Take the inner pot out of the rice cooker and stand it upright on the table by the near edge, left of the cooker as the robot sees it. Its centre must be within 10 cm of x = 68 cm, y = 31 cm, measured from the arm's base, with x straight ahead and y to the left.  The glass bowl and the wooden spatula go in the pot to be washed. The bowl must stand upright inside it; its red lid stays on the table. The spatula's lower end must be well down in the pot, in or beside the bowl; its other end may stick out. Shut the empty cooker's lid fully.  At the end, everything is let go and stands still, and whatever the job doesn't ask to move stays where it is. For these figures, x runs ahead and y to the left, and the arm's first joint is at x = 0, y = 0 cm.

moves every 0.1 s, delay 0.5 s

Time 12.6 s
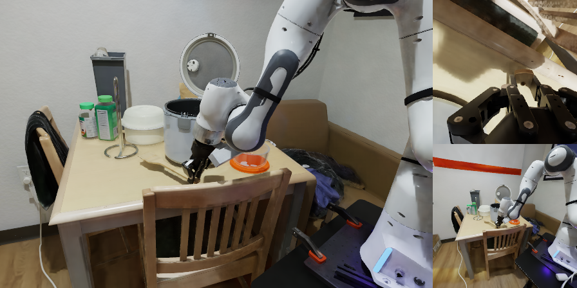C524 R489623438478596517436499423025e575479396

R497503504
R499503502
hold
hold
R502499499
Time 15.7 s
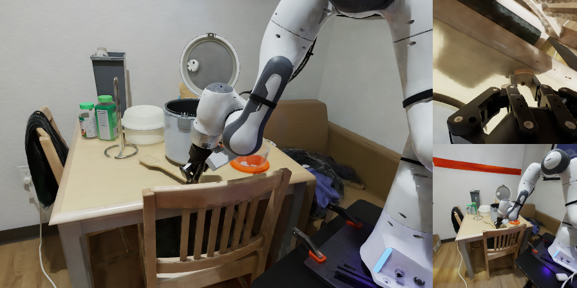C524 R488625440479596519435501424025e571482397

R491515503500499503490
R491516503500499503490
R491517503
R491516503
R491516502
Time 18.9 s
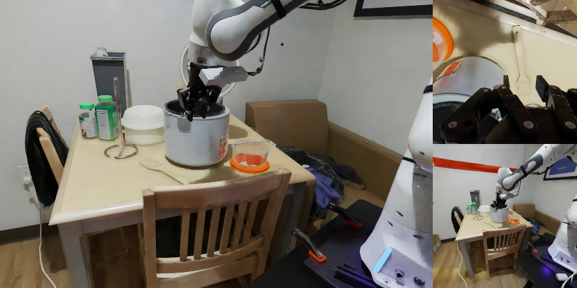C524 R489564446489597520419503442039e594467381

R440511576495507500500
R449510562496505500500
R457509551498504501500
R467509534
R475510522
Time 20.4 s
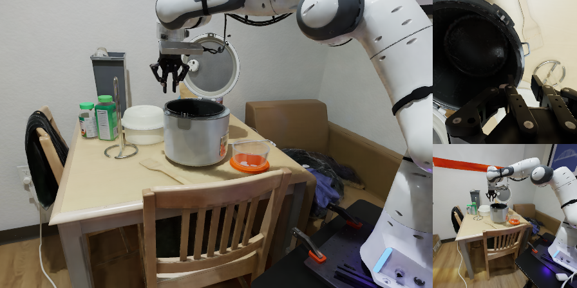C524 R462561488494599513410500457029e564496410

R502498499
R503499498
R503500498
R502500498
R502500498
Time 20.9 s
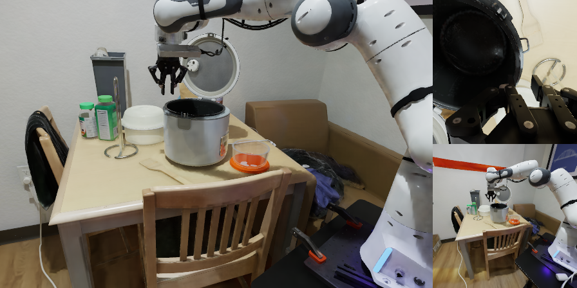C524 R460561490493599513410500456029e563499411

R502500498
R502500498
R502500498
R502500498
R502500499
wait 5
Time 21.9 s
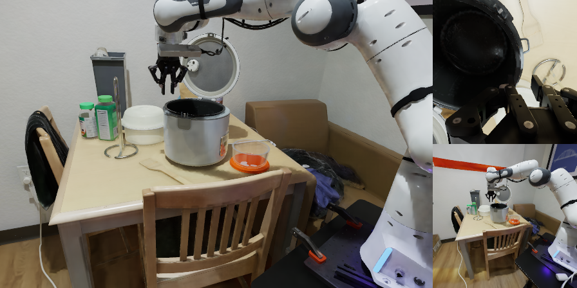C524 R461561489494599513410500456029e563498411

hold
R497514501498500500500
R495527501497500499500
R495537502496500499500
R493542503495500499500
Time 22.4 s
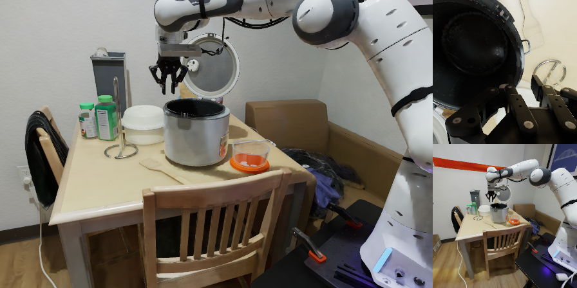C524 R461562489494599513410500456029e563499411

R492536505496500500500
R491527506
R489518507
R488513507
R488508506
R489506506
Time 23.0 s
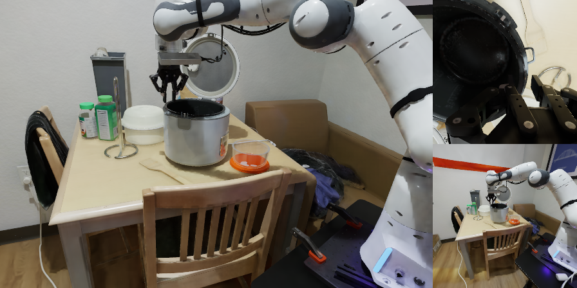C524 R463572488498600509410502456029e562501412

R489504506
R489504506
R489504506
R489504506
R491504505
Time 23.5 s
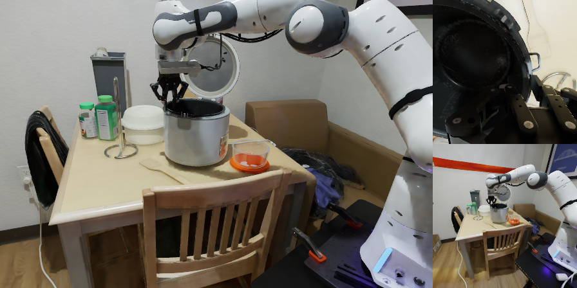C524 R463576488498600508410502456029e561503413

R493503504
R496501502500500501470
R497500501500500500470
R499499500500500500473
R500499498499500499483
R501499497499500499490
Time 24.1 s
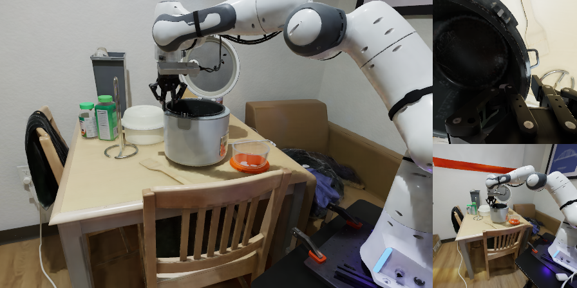C524 R461577490496600508410500456029e560505413

R501499497499500499490
R502499497499500499490
R502499496
R502499496
R502499497
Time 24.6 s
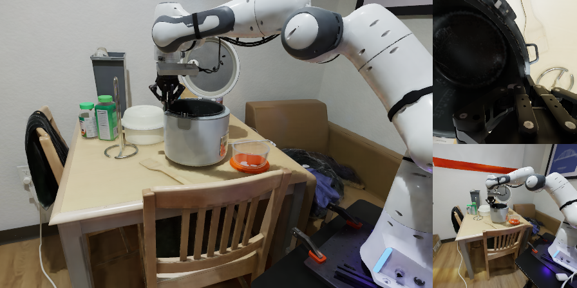C524 R460577491495600508410499456010e560506414

R502499497
R501500499
hold
hold
hold
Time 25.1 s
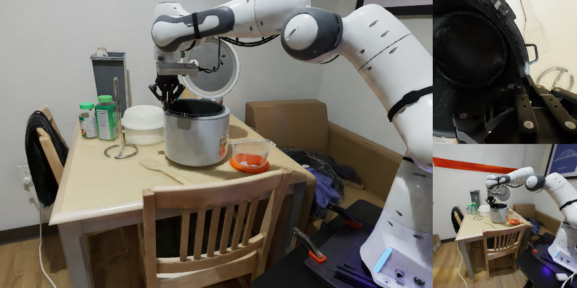C524 R460577490496600508410499456010e560507414

R502488500499500503490
R502477500497500506490
R503459500496500509490
R505445500497500510490
R505433498498500511490
R502425493498499512490
R499427489498499513490
R497431487498499515490
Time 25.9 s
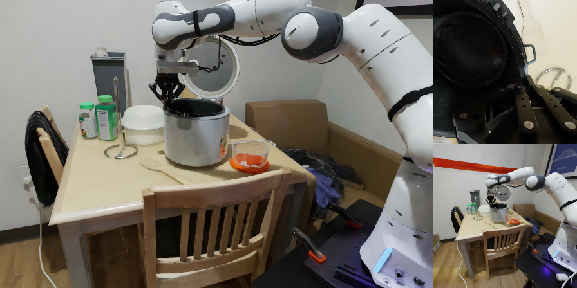C524 R459574490493600505410496456010e561505414

R494440487496499517490
R493448486494499520490
R491453486492499522490
R493457488492499522490
R497460490492500521490
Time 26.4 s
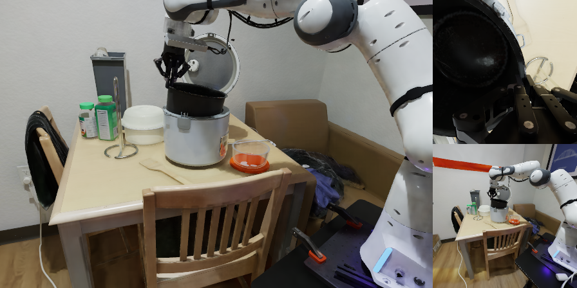C524 R462552492481598502411484457010e567498414

R500461489492501520490
R502459489494501518490
R504457489495502516490
R506447487499502513490
R508438485502502511490
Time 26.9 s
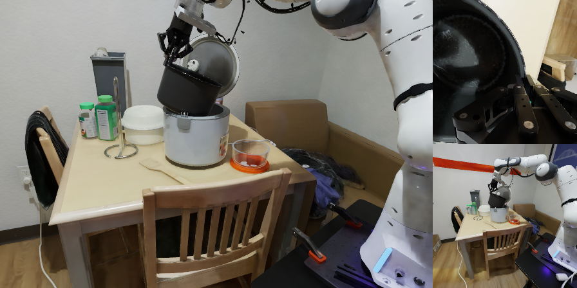C524 R460535489458590492420459457010e575490414

R502443470503510508490
R497452455503517506490
R489474439500525502490
R485492428499530500490
R484505424498533499490
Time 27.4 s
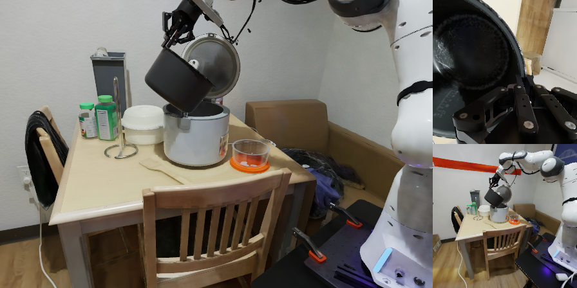C524 R459518485442580483430441460010e582483410

R487511426499534498490
R491520434499536498490
R493527440499536499490
R498544459501528501490
R502559475502518502490
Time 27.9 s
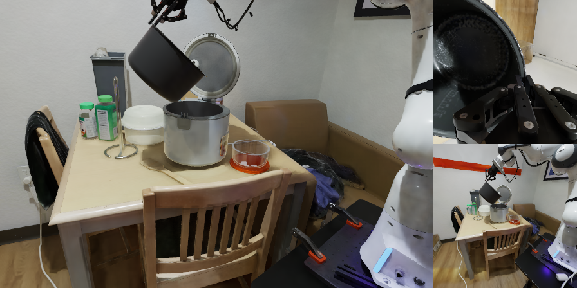C524 R450506462436577493426437478010e587474397

R506571494503510503490
R509576507504507503490
R508577511504505503490
R506576510504504504490
R504571509504504504490
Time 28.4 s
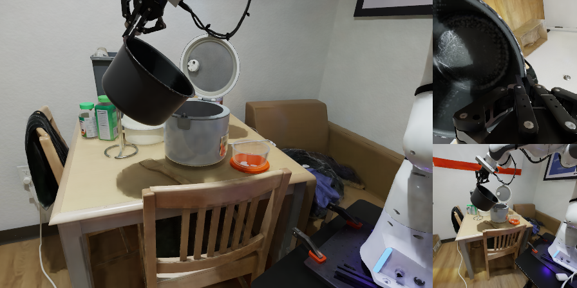C524 R442519436441580510420441507010e589469384

R503565509504503504490
R502549507504503504490
R500535506504502504490
R499515505504502504490
R499500505504502505490
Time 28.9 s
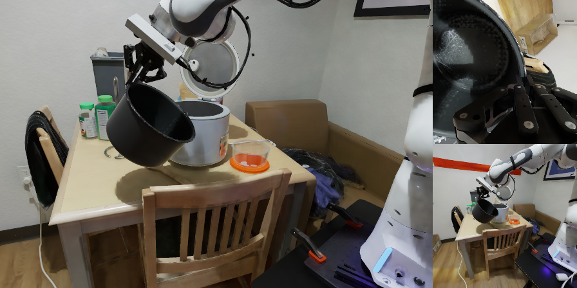C524 R444551436442581512420441509010e586470386

R500491505504502505490
R501487505504502505490
R501488505503502504490
R502488504503502504490
R503490503503502503490
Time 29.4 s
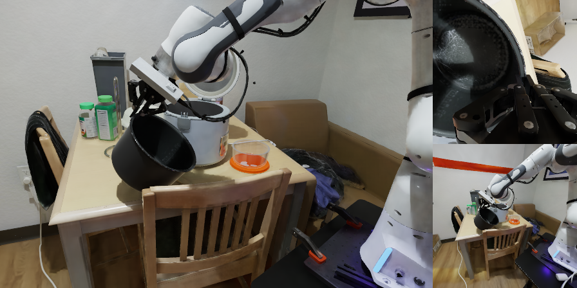C524 R445569436443581512419442509010e580474391

R504493502502502502490
R505495500
R504497499
R502499499
hold
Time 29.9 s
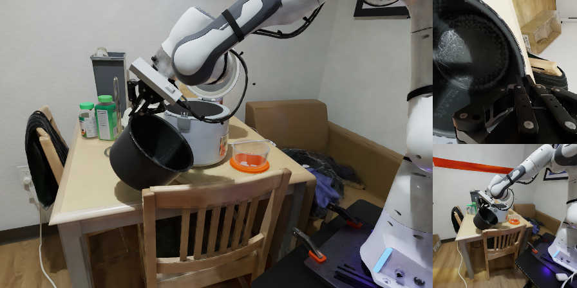C524 R443567437440579514421439509010e580474391

hold
R499501501
R498501501
R498501501
R498501501
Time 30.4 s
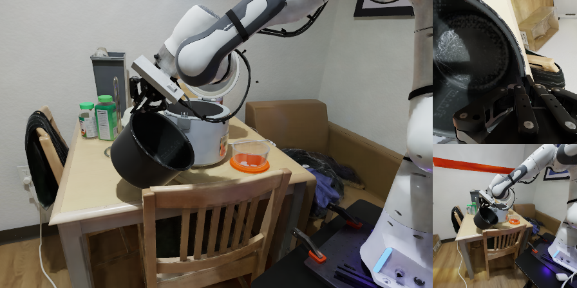C524 R445565437440578516422438510010e581473390

R498501501
R498501501
R498501501
R498501500
R498501501
R498501501
R498501501
hold
R498500501
R498499501
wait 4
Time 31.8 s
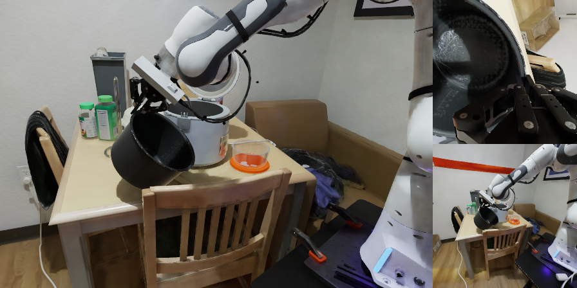C524 R445566437440578516422438510010e581473390

hold
R490509500500499498490
R479517502500499497490
R466523503500500495490
R456527504499501493490
R449527505498501492490
R446526506498501492490
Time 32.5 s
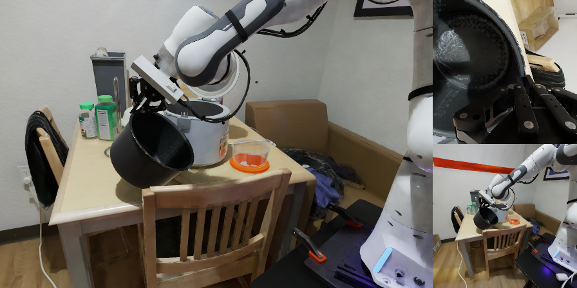C524 R444566438440578516422438510010e579475391

R446527507498501492490
R447533507498502492490
R449539507499502492490
R449544507499502492490
R451549506499501491490
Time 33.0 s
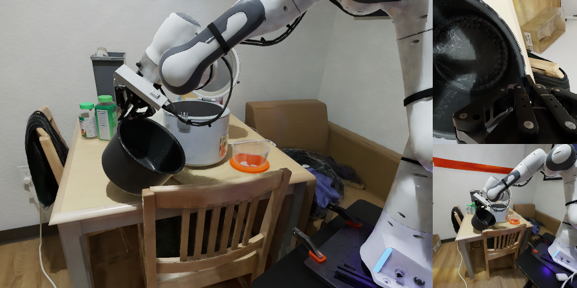C524 R432573439445582515418443508010e569482394

R454552506498501491490
R461549505498502492490
R467547504499502493490
R478538503499502494490
R488529501500501496490
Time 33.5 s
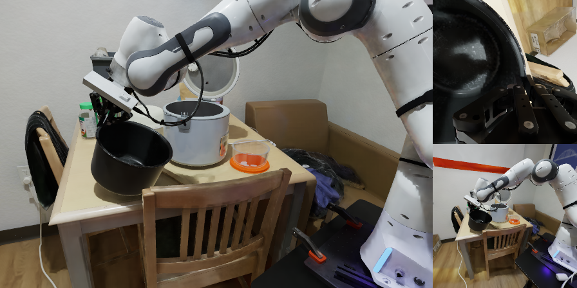C524 R415581441452586515414450509011e555498396

R495521500500501497490
R500515500500501497490
R502512499500501496490
R503511498500501496490
R503510498500501497490
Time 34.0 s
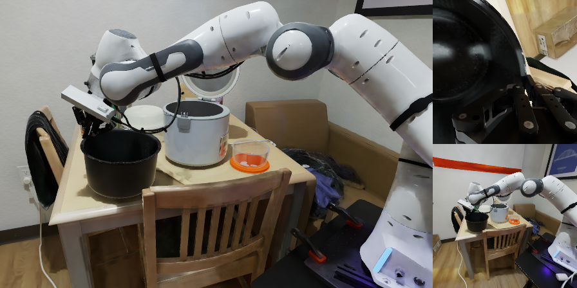C524 R404591442457589514411455509012e545516397

R502508499
R502505499
R502503500
R502502499
R501502499
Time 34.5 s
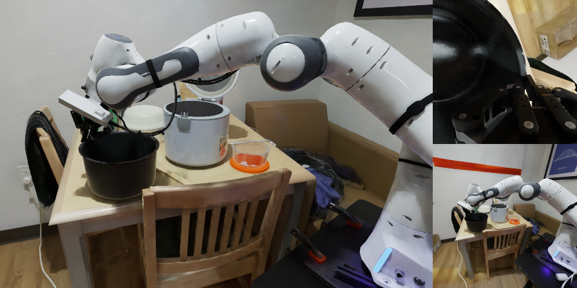C524 R403593443458590514410457510012e543520397

R501502499
R501502499
R501502499
R501502499
R501502499
R501502499
R501502499
R501501499499500500527
R500499500499500500527
R500499500499500500527
R497495501500500501518
R496490501500500502509
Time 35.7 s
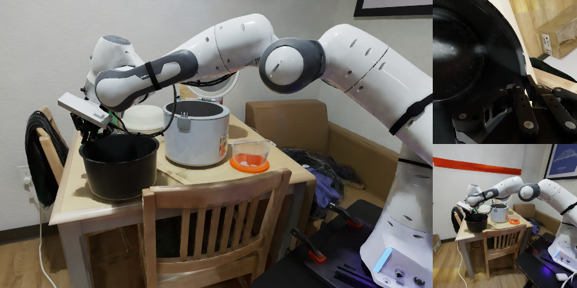C524 R403594443459590514410457510012e542521397

R495487502
R504471500503495501500
R512456498506490500500
R531437506510483497500
R550425514513477495500
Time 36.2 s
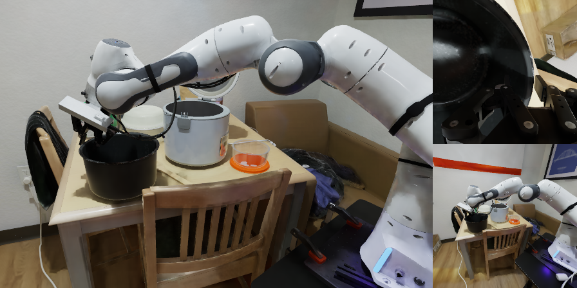C524 R405597442461591514409459511039e542521397

R568423530515474493508
R580427540515473491508
R587433544515472491511
R587438542515471491505
R585441540516470491509
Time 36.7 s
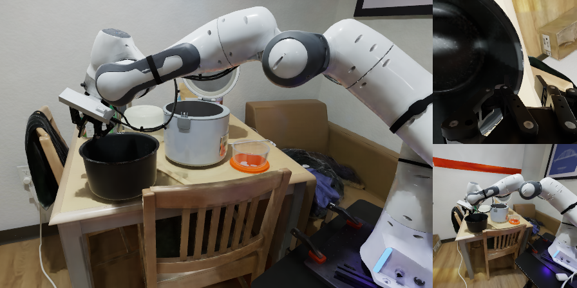C524 R407585444460590517409459499039e547513397

R583442538516470491505
R581441537516470491508
R579441537515471492500
R577440536515471492508
R575440537515470493505
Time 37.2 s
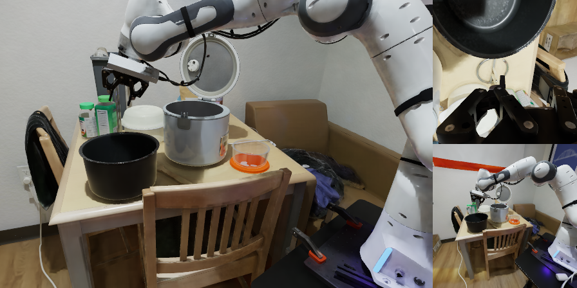C524 R432560465463590522411472465053e563491400

R573441537515470493509
R572441537515470493505
R570441538515471493509
R568441539516471493505
R566442541516470493510
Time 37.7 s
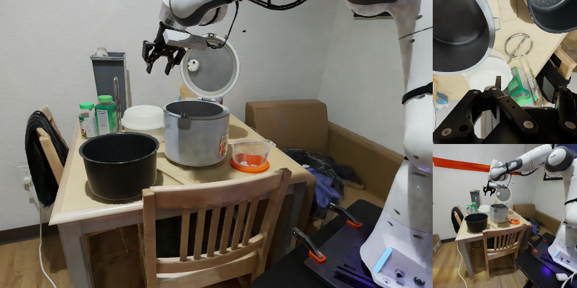C524 R459539485465589529425491435066e580478400

R564442544516470493505
R556449554514474495506
R549457564511479497500
R537471575507485499500
R526483585505490500500
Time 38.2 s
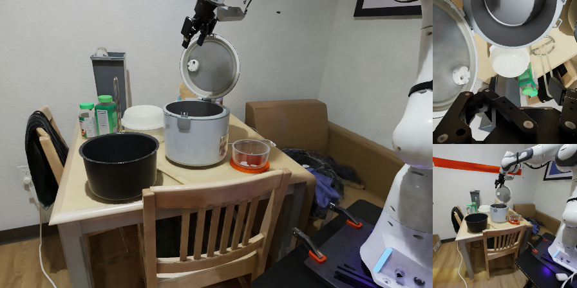C524 R486518504464587533449511414077e592472398

R512506577503492502500
R503525567502494503500
R496542544502494503500
R493548525502495503500
R491539512504495503500
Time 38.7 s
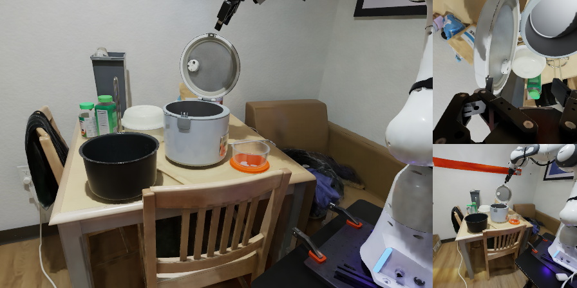C524 R508504526464586535468524408083e596474404

R493530504504496503500
R496514500504497503500
R498501499504497503500
R499493499505497503500
R499490500505497503500
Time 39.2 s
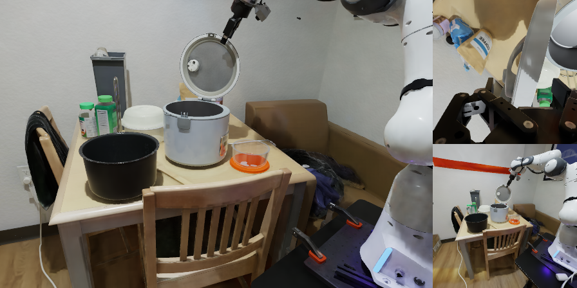C524 R510522543463587533471523407083e593483417

R500489499504497503500
R500490499504497503500
R501491498503497503500
R502495498502498502500
R501498498
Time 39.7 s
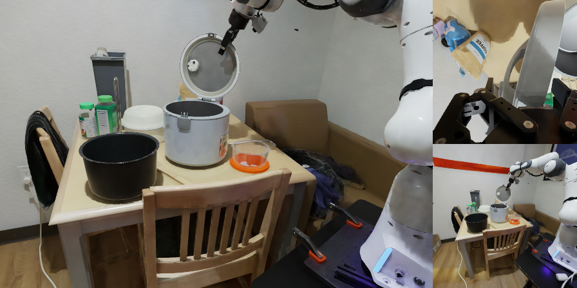C524 R509528543463587533471523407083e593483417

hold
R498501499
R498501500
hold
R500500502
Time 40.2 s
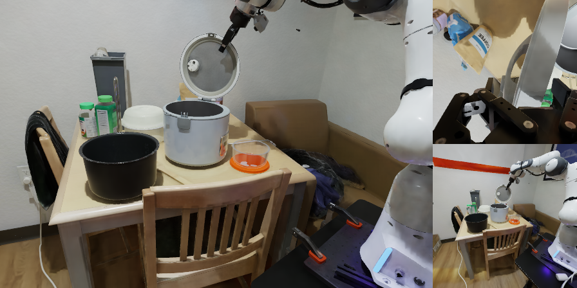C524 R510525543460585535473525407083e594482416

R500500502
R499500502
R499500502
R499500501
R499500501
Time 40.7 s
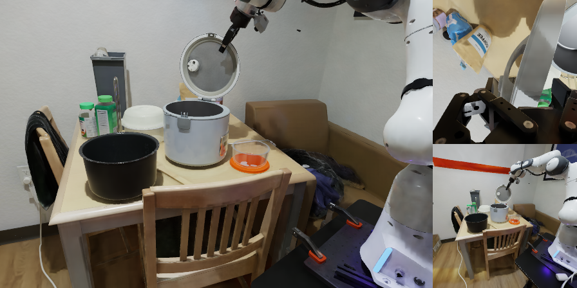C524 R509526542460585535473525407083e595480414

R499500501
R499500501
R499500501
R499500501
R499500501
R499500501
R494498486503501497493
R490496470506502494493
R486498449510503490484
R487500432512504486490
R491506422513506484485
R494516415513506484494
R496526418514507485493
R500532423514507486500
R502539429514508487500
R503545435515508487500
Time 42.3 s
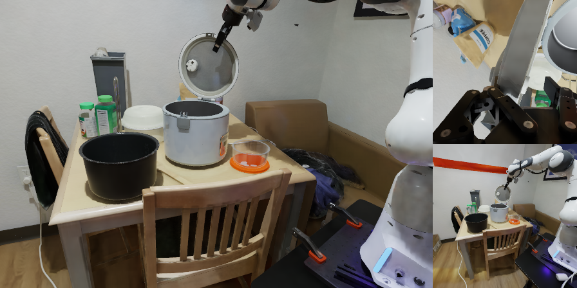C524 R501524530468584544475538411064e594476406

R503549443515508488500
R504551449516509488500
R505553457516509488506
R505554463517510488506
R504550473516510490509
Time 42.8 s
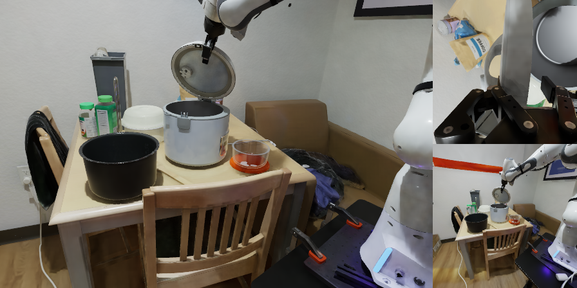C524 R493534503486579559479556420057e594469391

R502546480515509491500
R501533486513508493506
R500522488512506495500
R499509489510505497500
R497499488509504498500
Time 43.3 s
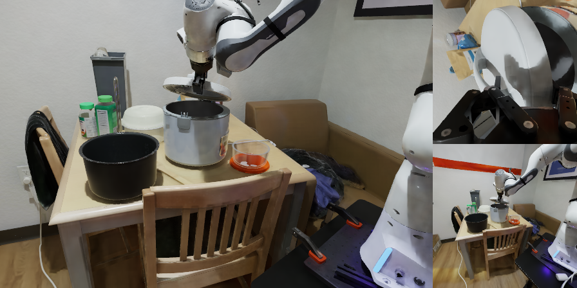C524 R492557484503569572483572432064e589469388

R496491484508503499500
R494487481507503499500
R494487478506502500500
R495488477506502500500
R498489485505503500500
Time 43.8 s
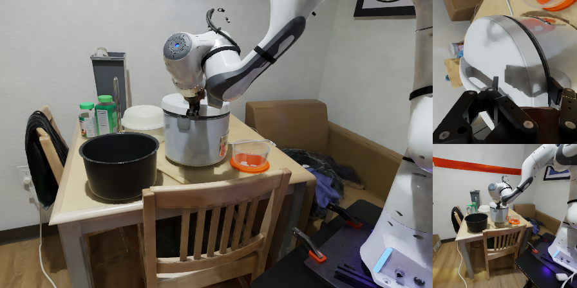C524 R491571476512563577485578439069e582473390

R502490493504503500500
R505491500504503500500
R506492503503503500500
R506492503503503500500
R506492503503503500500
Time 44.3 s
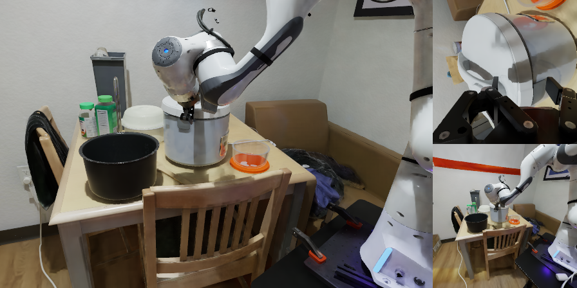C524 R486570467513560579486580442069e580473388

R505492502503502501500
R503494501
R502495500
R501497500
R501498500
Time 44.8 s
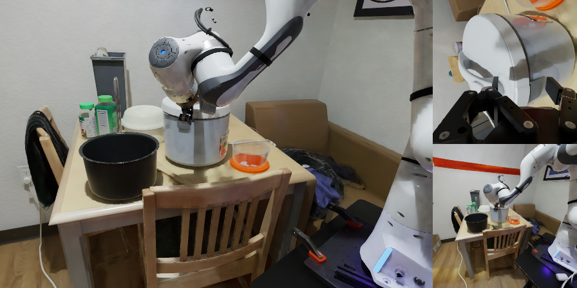C524 R487569467514559580485581443069e580473387

hold
R502500501
R502501501
hold
hold
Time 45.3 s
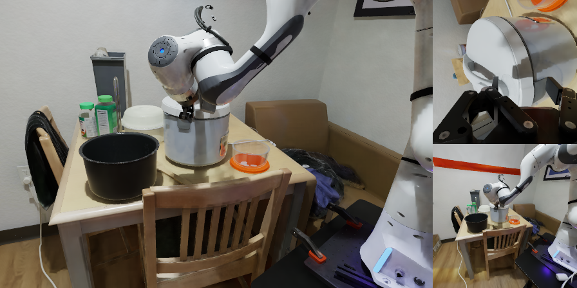C524 R487568467514558580483581444069e580473387

hold
R508495486495503503500
R517491473490506505500
R543490473483511509500
R565489477478513512500
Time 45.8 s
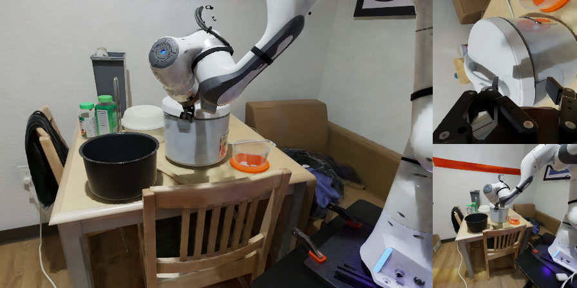C524 R488568467515557581484582445069e581472386

R582492493475514514500
R593495508475513515500
R593504521475513515500
R589512526475513516500
R577525534475514516493
